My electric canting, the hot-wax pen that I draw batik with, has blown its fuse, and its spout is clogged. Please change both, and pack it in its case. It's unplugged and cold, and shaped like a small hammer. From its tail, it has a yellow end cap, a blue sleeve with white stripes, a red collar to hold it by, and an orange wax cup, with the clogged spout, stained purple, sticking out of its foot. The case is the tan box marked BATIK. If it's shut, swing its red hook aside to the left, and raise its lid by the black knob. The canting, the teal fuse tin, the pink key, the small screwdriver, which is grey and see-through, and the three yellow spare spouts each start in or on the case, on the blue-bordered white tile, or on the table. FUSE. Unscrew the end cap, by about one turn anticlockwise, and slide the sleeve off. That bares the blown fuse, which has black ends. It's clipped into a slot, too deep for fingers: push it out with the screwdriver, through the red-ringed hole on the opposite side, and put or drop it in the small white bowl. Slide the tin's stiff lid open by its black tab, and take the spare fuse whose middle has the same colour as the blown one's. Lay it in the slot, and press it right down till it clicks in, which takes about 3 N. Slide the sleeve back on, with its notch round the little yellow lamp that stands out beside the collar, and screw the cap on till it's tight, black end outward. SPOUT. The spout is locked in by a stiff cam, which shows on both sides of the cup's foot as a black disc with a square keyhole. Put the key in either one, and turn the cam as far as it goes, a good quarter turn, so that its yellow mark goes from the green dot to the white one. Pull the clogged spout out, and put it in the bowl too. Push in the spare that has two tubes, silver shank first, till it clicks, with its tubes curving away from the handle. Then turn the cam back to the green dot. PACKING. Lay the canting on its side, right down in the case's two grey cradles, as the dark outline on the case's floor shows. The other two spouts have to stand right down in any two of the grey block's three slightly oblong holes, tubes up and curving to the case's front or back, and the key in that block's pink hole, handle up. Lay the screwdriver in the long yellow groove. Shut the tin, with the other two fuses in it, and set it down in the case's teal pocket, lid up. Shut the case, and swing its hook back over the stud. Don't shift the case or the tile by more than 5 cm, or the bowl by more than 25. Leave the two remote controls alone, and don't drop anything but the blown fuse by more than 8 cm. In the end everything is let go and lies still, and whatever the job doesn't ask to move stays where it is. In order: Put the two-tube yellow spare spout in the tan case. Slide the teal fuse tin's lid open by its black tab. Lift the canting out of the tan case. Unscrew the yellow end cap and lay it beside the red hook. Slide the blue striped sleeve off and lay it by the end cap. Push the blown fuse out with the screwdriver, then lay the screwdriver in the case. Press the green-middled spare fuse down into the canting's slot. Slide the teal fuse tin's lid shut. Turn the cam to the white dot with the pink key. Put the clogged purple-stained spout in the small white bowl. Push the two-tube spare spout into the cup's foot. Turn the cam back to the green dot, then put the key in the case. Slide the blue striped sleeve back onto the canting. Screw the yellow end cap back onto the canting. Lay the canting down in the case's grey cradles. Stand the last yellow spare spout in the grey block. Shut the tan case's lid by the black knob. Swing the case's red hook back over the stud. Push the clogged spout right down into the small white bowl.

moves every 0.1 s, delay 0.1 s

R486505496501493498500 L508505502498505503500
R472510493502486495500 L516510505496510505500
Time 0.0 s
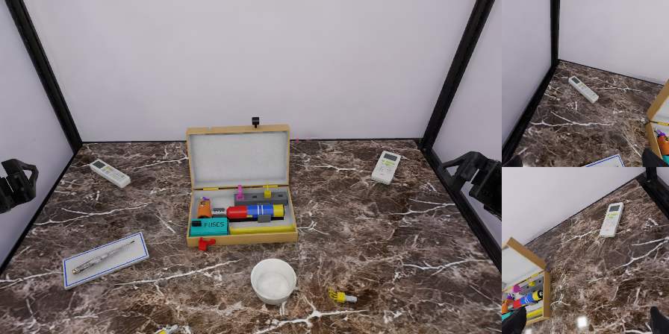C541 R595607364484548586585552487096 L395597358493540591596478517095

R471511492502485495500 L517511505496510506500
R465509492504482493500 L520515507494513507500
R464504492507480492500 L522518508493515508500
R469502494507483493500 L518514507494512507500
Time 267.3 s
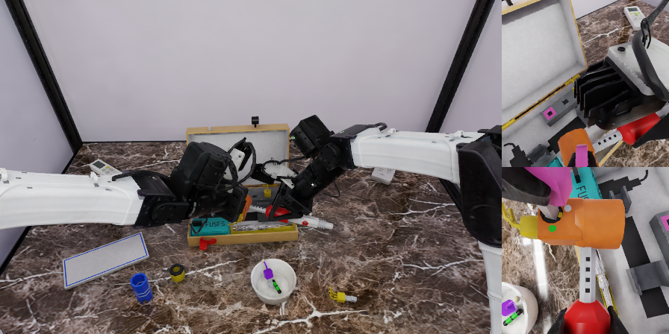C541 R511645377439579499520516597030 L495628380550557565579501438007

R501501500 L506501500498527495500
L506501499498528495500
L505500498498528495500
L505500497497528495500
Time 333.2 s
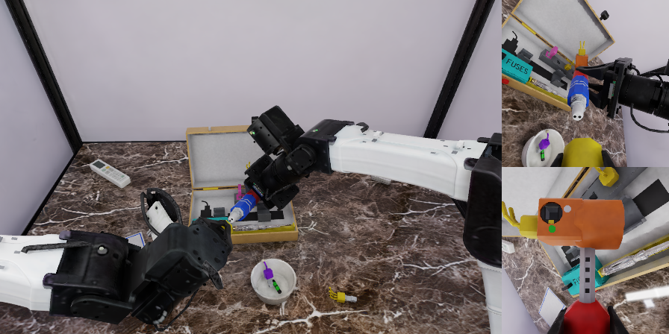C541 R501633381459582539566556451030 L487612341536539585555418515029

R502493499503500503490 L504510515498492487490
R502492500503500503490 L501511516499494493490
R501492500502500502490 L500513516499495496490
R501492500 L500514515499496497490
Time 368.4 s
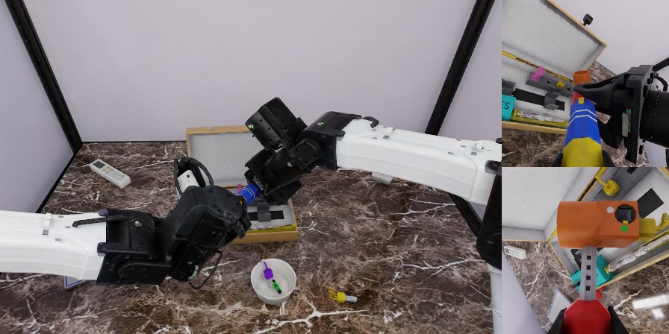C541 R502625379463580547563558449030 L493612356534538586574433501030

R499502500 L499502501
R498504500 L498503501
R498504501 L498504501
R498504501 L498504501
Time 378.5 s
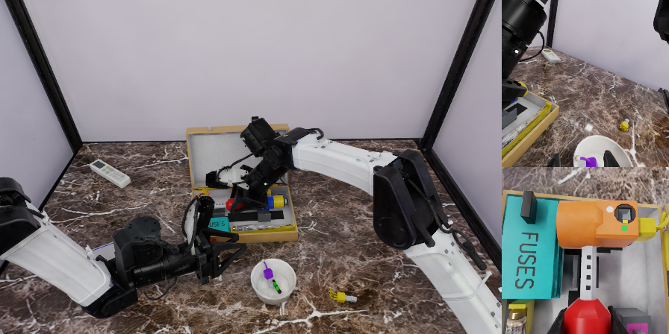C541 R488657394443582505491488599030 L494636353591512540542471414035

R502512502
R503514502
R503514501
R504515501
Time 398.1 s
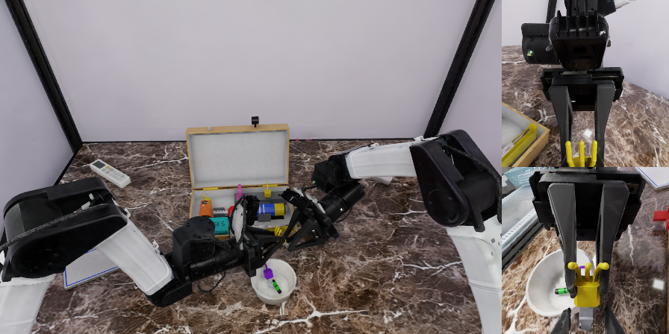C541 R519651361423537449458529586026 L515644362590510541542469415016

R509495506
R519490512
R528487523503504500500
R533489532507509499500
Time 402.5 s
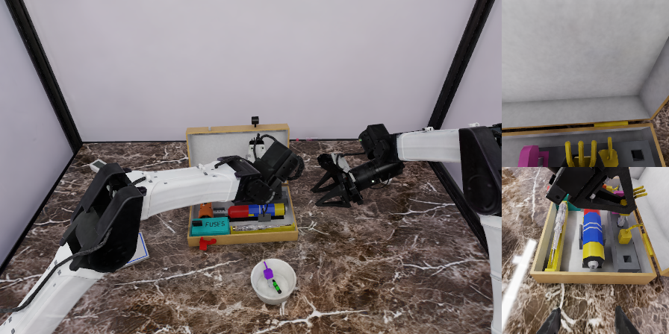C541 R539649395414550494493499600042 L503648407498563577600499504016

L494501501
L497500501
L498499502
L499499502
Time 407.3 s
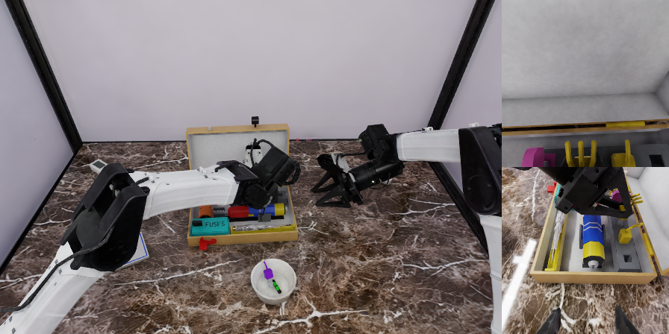C541 R539650395414550494493499600042 L501652408496564577600499505016

L500510500
L500511500
L500512501
L500512501
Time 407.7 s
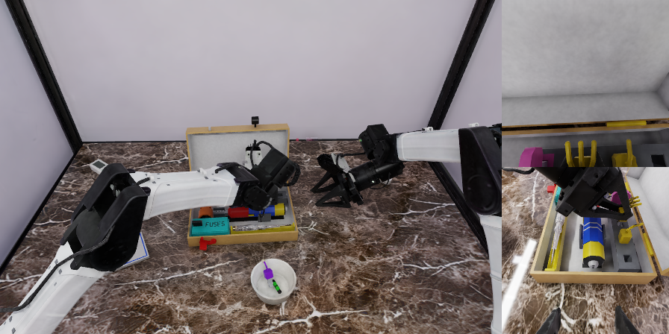C541 R539650395414550494493499600042 L501653408497563577600499505016

L500510501
L499508501
L499506500
L500506500
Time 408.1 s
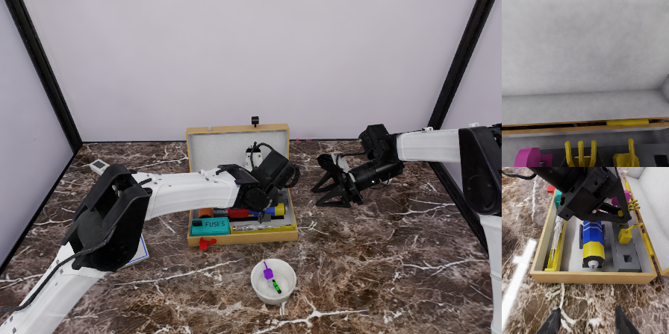C541 R539650395414550494493499600042 L501654408497564577600499505016

L500505500500499501490
L500505501
L500504501500499501504
L500500500
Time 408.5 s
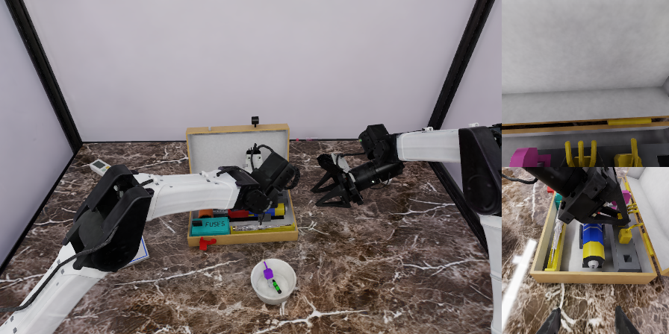C541 R539650395414550494493499600042 L501656408496564577600500505016

hold
L499500500500499500490
L499499500500499500515
L499499500500500500515
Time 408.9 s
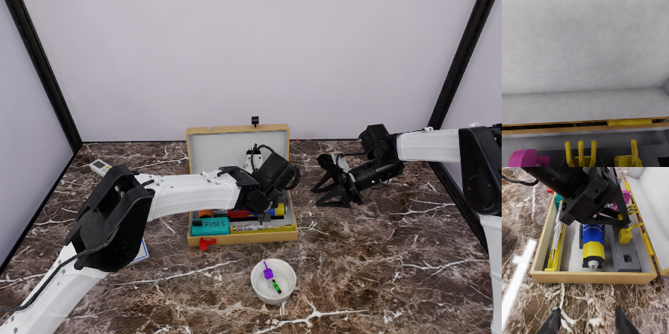C541 R539650395414550494493499600042 L501656408496564577600500505017

L499499500500500500513
L500497500
L500497500
L500497500
R491492505501508501500 L502487491
R483484510502516502500 L503477483
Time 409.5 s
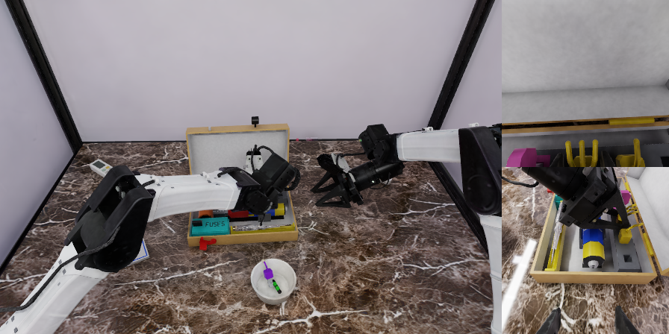C541 R539650395414550494493500600042 L501656408496564577600500505030

R477478513502522503500 L503465476500502500500
R473464520506526503500 L501452472500503499500
R475459523510521503500 L503451475501504498500
R478459525510523503500 L500444475503510496500
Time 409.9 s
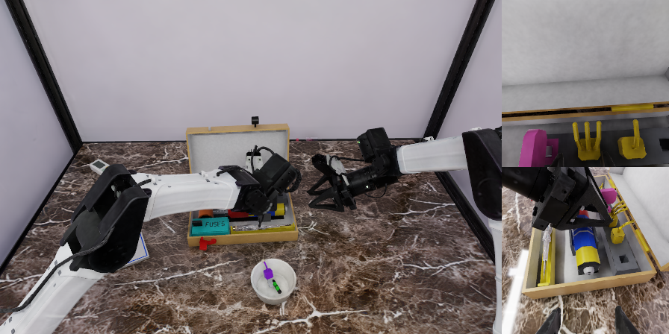C541 R533648396413549509512503599042 L501652403495566575600503503030

R480463525508526503500 L495446475503515496500
R485471520506523502500 L494458478503515497500
R482467519506524503500 L494458479504520494495
R482462521508526503500 L492462478505523493495
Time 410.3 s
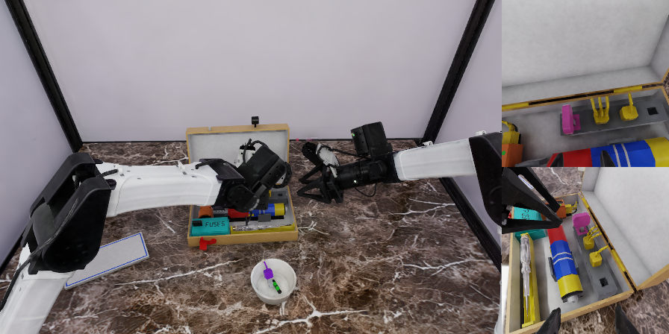C541 R528644400416549524529502596042 L496642397503565576600503493029

R486465519508524503500 L491473478504521495500
R485462518508525504500 L489474482505523493494
R485460520508527505500 L486477486506524491494
R489463518508524504500 L485485487505522493500
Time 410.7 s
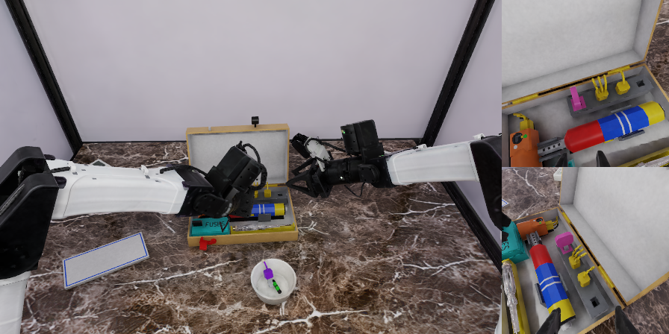C541 R523639403423549540546500589042 L488641388517567573597504474020

R488460517508526505500 L485486488505523493494
R487457519509528505500 L488485488507526491494
R490456519509525506500 L491489487506524492500
R488450520510526507496 L486491486506525492495
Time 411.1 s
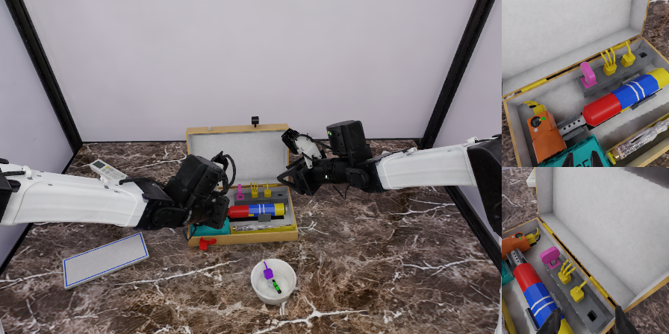C541 R518638405432551553561499579042 L477645383529568567591502458015

R488444524512528508500 L489489487507527491495
R491446523512526507500 L491490486507525492500
R488449521511527507500 L488492485507526492500
R489456521508529507500 L489492484508528491500
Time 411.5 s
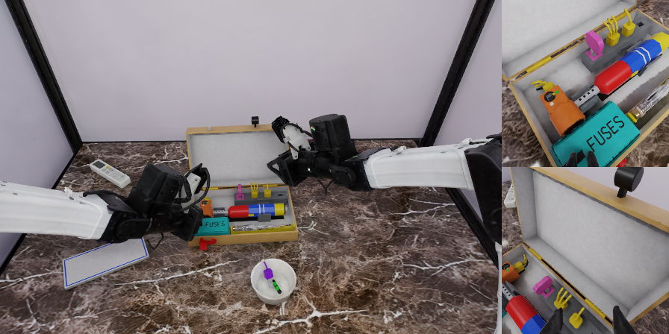C541 R513629409441545567574497567039 L469648380541567561583500444010

R493465519507526506500 L491492485508526492500
R493472519505527505500 L487493484508527493491
R495479518503529504500 L488493482509529492491
R497482517503527504500 L491492482508527492500
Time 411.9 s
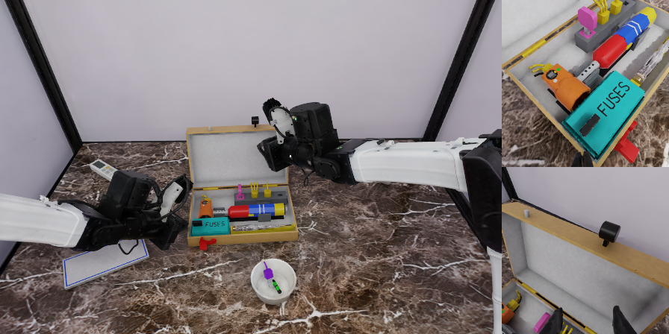C541 R508621414454541579586497551039 L460652377553566552571498430000

R495480517504527504500 L488494480508528493500
R498482516504526504500 L491492479508528493500
R498481518504526504500 L489494478508528493500
R502486511504521503500 L495493480507522494500
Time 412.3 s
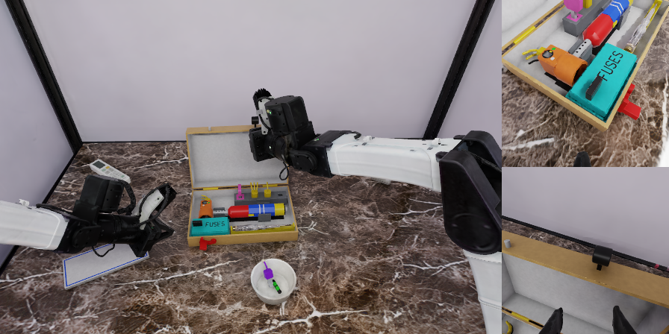C541 R503617419469538587594498535039 L451654374563564544558498419000

R504490509503519503500 L498493478506521494500
R506492508503517502500 L500494477504520494500
R504490510504517503500 L497495478503518495500
R503491508504515503500 L496495480503516495500
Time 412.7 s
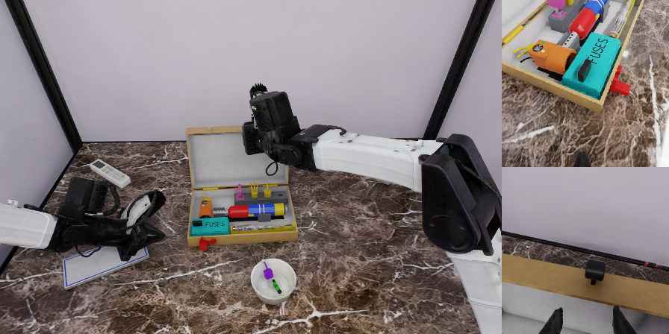C541 R503616423479538590597498523039 L448655372569562537548499412000

R502491505504513503500 L499495480503515495500
R502491503504512503500 L500494482502514495500
R501489503505512503500 L500494482502513495500
R501489503505512503500 L500494483502512495500
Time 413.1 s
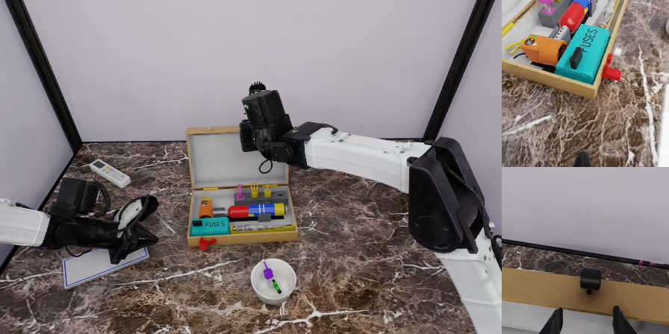C541 R503617425485539591599498517039 L445656369572562532541500409000

R501489503505511503500 L501494485502511494500
R501490501504510502500 L503493487502509494500
R502490499504508502500 L505492489501508494500
R502490498504507502500 L507492490501507495500
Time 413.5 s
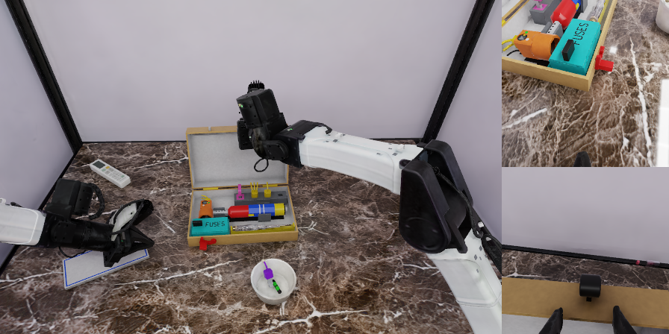C541 R503617426489538592599498513039 L443656368573561530537501407000

R502490497505506502500 L507492491501506495500
R502489497505506503500 L507492492501506494500
R501490498505506503500 L507491493501505494500
R502491499504505502500 L506492493501505495500
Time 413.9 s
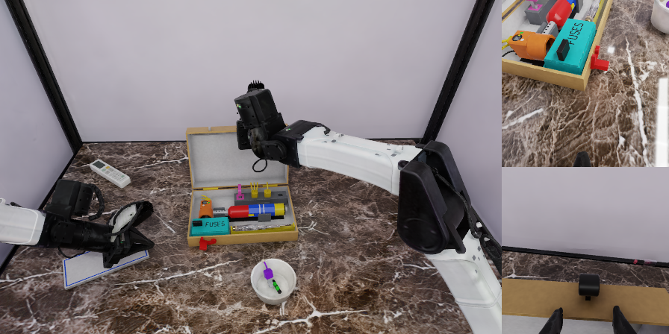C541 R502616425491537592599498510039 L444656367575560528535500406000

R503492501503504502500 L504494495501503496500
R503495502502502501500 L503495496501502497500
R502496502 L501497498
R501497502
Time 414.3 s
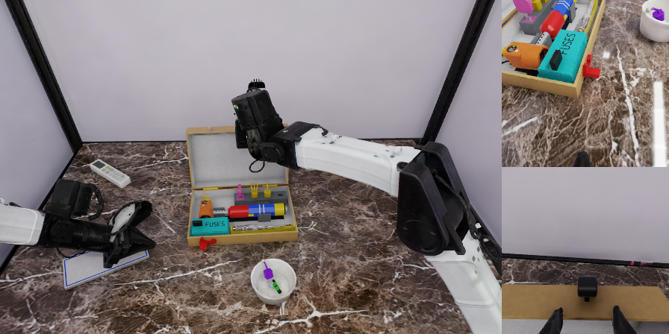C541 R503614425494534594600499507039 L445654366578557526532500405000

hold
hold
hold
hold
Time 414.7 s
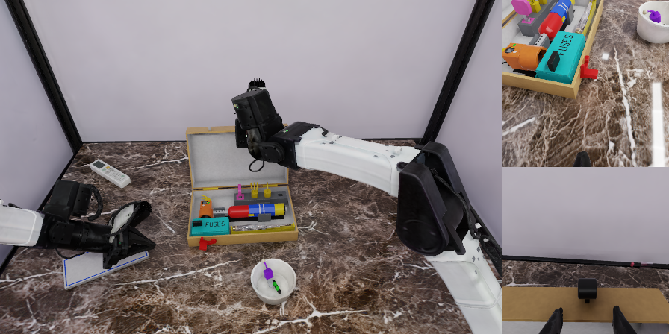C541 R503614425494534594600500507039 L445654365578557526532499405000

hold
R502502506
R503503510500500500500
R502504514
R500506517
R500510517
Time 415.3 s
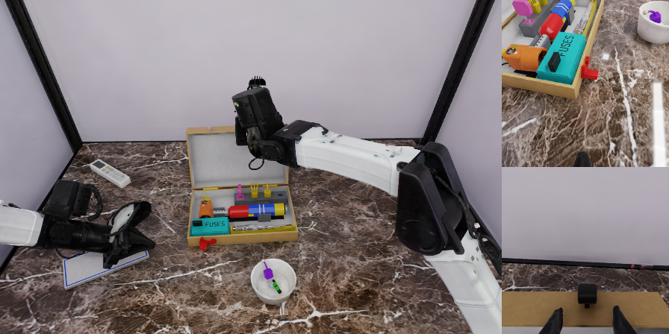C541 R503613428494532594600501506039 L445654365578557526532500405000

R499514514
R498515512498498498500
R498513511498498498500
R498512511498498498500
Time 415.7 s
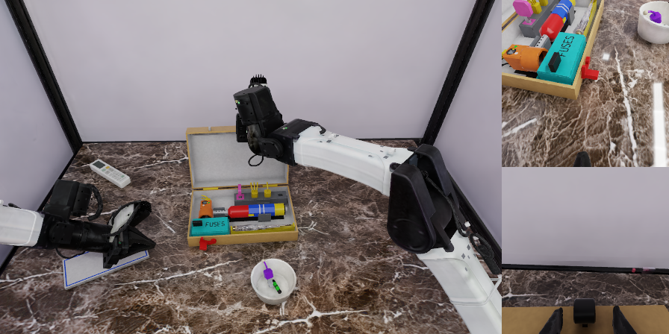C541 R503614431494532595600502505039 L445654365578557526532500405000

R499511510498498497500
R500511507498498497500
R500512504497498497500
R500512502497498497500
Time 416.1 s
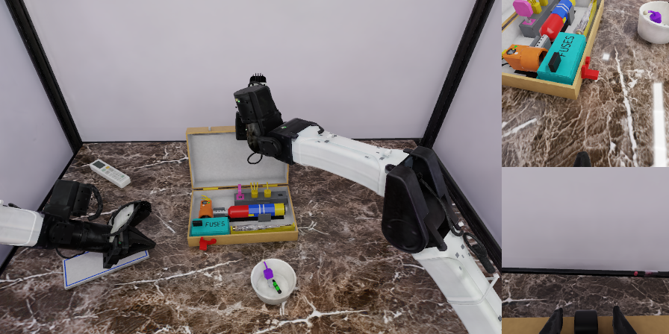C541 R503614433494531595600503505039 L445654365578557526532500405000

R500512502497498497500
R500512502497498497500
R500511502497499497500
R500509502498499497500
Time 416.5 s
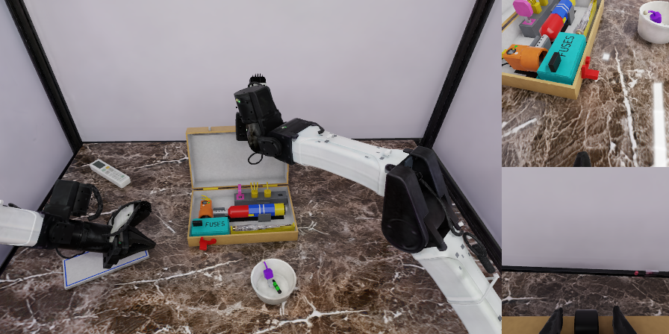C541 R503616433493532594600501506039 L445654365578557526532500405000

R500505501
hold
R500497500
R500497500
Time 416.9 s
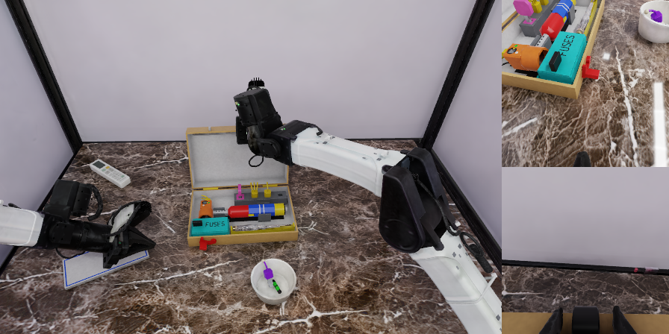C541 R503618434494534594600499507039 L445654366578557526532500405000

R500497500
R500497500
R500497500
R500497500
R500497499
R500497500
R500497500
R500497500
R500498500
R500498500
R500498500
R500498500
R500498500
R500498500
R500498500500500501474
R500498500500500501474
R500498500500500501484
R501498500
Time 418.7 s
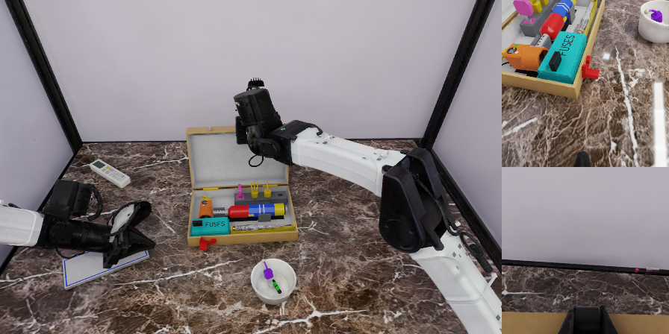C541 R502618434493534594600499508018 L445654366578557526532500405000

R501498500
R501498499
R501498500500501501505
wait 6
R499495485498500500500
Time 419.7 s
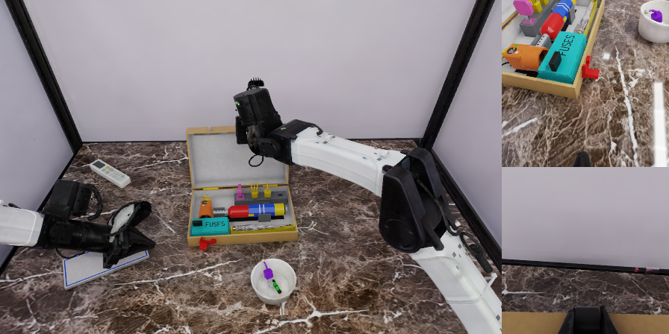C541 R502618434493534594600499508018 L445654366578557526532500405000

R498492471495500500500
R499492472495500500500
R503492464492500500500
R503493458492500500500
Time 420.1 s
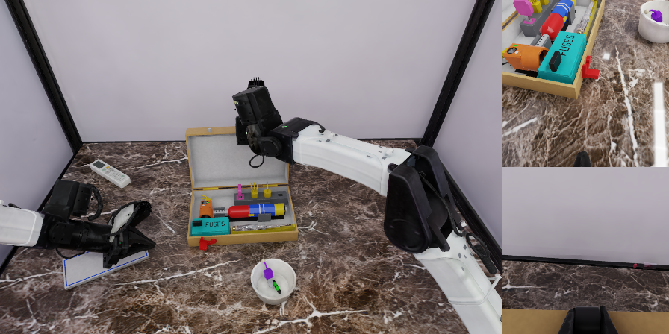C541 R503616429493538592600500508018 L445654366578557526532500405000

R504495451490500499500
R504497446489500499500
R504502447489500499500
R504506447490500499500
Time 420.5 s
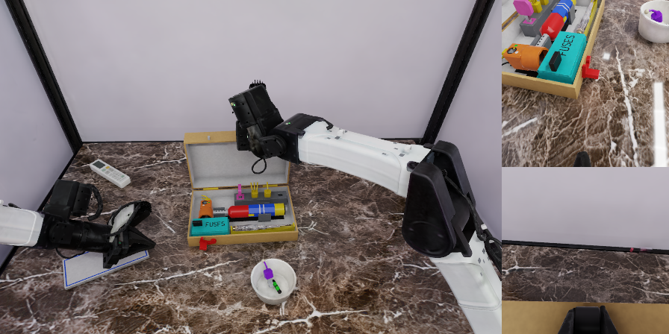C541 R503615416493546589600500508018 L445654366578557526532500405000

R504510447490500499500
R503514447490500499500
R504518448490500499500
R504521449491500499500
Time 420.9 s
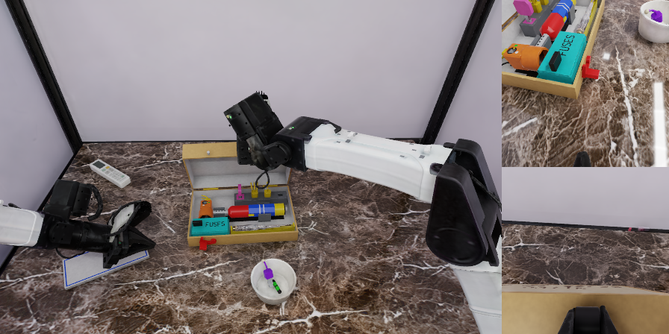C541 R504617403494553585600500508018 L445654366578557526532500405000

R503526451491500499500
R503529453491500499500
R503532455491500499500
R503536457492500499500
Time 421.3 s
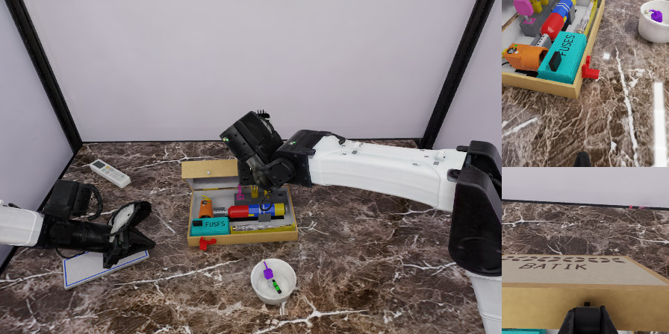C541 R505623391494559581600500508018 L445654366578557526532500405000

R503540459492500499500
R502543461492500499500
R502545466493500499500
R502547470494500499500
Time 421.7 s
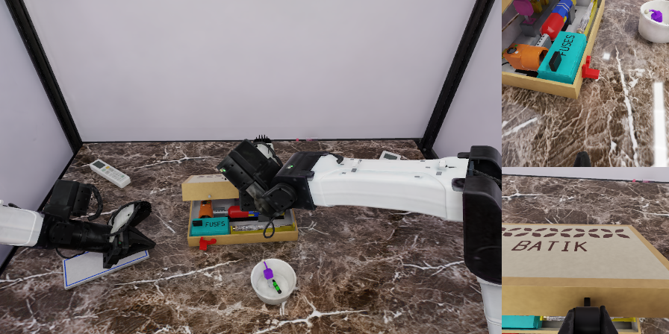C541 R505632381495564577600500507018 L445654366578557526532500405000

R501536478495500500500
R501535483496500500500
R501534486497500500500
R501538485496500500500
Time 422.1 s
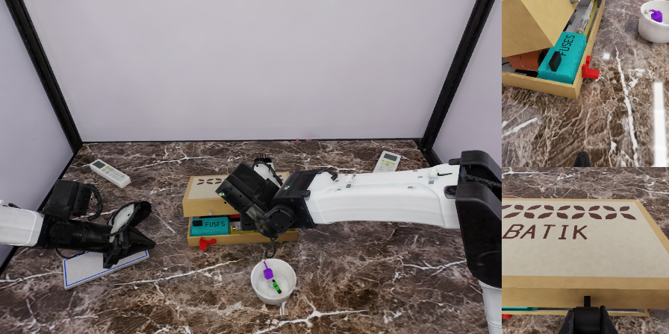C541 R506640376495566575600500507018 L445654366578557526532500405000

R501533487497500500500
R501531490497500500500
R501532490497500499500
R501533490497500499500
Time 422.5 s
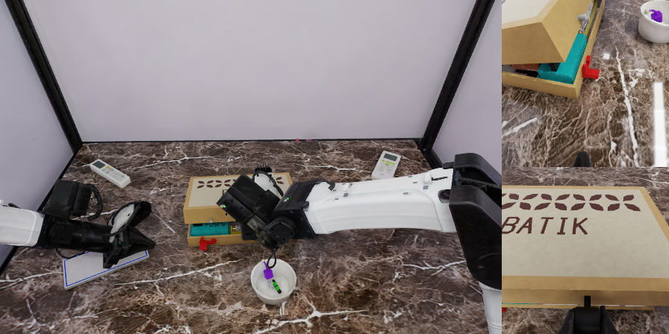C541 R506643375494566575600500508018 L445654366578557526532500405000

R501533491496500499500
R501534491496500499500
R501533492497500499500
R501534492497500499500
